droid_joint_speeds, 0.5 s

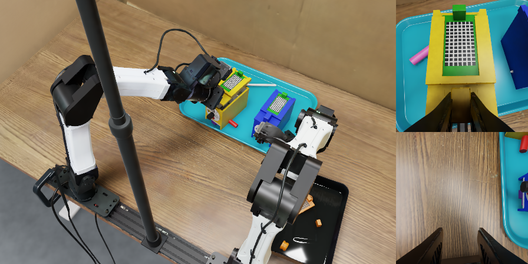R joints 0 101 72 -64 -32 -91, 310 -165 123, -1 52 -86, 100 0 -1, 31. L joints -28 100 66 -12 -12 -12, 427 59 149, 69 -15 -71, -21 -98 1, 16. Camera -259 -285 1067, 48 29 -83, 51 -86 -1

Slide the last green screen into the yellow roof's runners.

[0.00, 0.00, 0.00, 0.00, 0.00, 0.00, 0.65, 0.00, 0.00, -0.06, 0.09, 0.00, -0.01, 1.00]
